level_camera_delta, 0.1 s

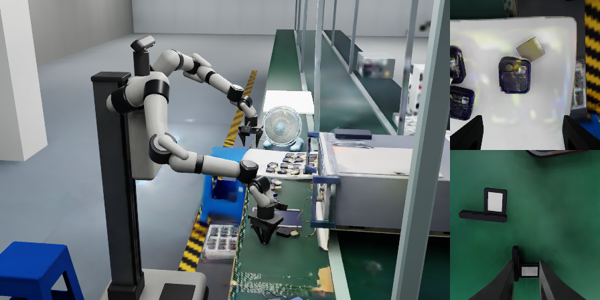R 132 813 1359, 0 100 0, 79 0 -61, 17. L 115 699 1989, 0 100 0, -95 0 30, 56. Camera 828, 0 34 94, 100 0 0

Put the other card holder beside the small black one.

R501499500500500500497 L500500500500500500501
